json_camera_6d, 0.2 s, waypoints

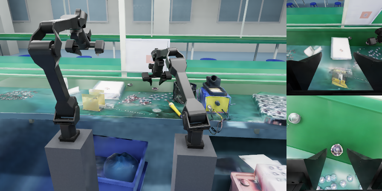R 79 -75 1297, -8 66 75, 98 -8 18, 53. L -282 -215 1028, 3 34 94, 100 3 -5, 86. Camera 462, 0 -93 -38
{"right": {"position": [0.079, -0.075, 1.297], "rotation": [-0.174, -0.749, 0.639, 0.981, -0.076, 0.178], "gripper": 0.053}, "left": {"position": [-0.282, -0.215, 1.028], "rotation": [0.049, -0.940, 0.337, 0.998, 0.034, -0.048], "gripper": 0.086}}

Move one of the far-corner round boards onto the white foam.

{"right": {"position": [0.081, -0.074, 1.297], "rotation": [-0.170, -0.747, 0.643, 0.982, -0.075, 0.173], "gripper": 0.053}, "left": {"position": [-0.282, -0.215, 1.028], "rotation": [0.048, -0.941, 0.335, 0.998, 0.034, -0.048], "gripper": 0.086}}
